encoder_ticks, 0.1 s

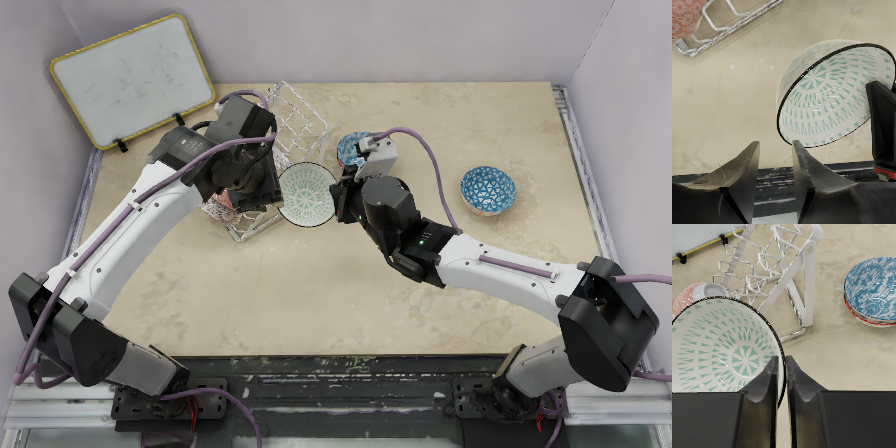R joints 49 84 52 15 22 24, 328 6 209, 86 43 -28, 35 -89 -28, 5. L joints -33 84 88 -64 -6 -43, 282 119 236, 46 -18 -87, 14 -95 27, 25. Camera -165 15 963, 48 -1 -87, 0 -100 1
2611,2999,2637,2219,2304,2316,5,1675,3007,3053,1321,1983,1557,25

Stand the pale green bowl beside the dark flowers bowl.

2612,2966,2573,2266,2287,2232,0,1728,3040,3160,1233,2056,1587,33
